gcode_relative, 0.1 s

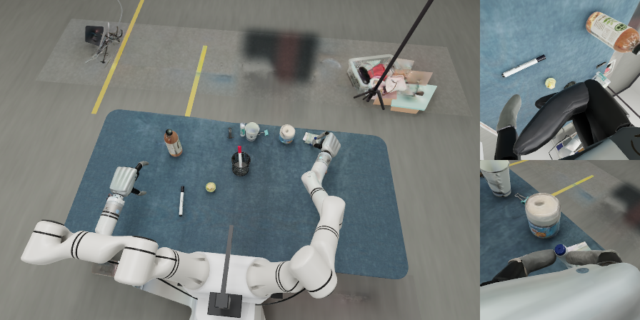R 650 -339 130, 61 55 -57, 73 -68 11, 12, tips 7 103 112, -8 119 141, -16 85 90, -29 92 71, -48 91 67. L 331 374 224, 43 -49 -75, 87 1 49, 103, tips 3 70 139, 11 162 138, 21 84 89, 45 91 98, 52 87 60. Camera -99 -32 1259, 47 3 -88, 10 -100 2

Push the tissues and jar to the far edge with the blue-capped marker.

T1 G91 G1 X-10.0 Y5.1 Z2.8 A-2.0 B0.0 C1.4 S0.0
T2 G91 G1 X0.0 Y0.0 Z0.0 A0.0 B0.0 C0.0 S103.0
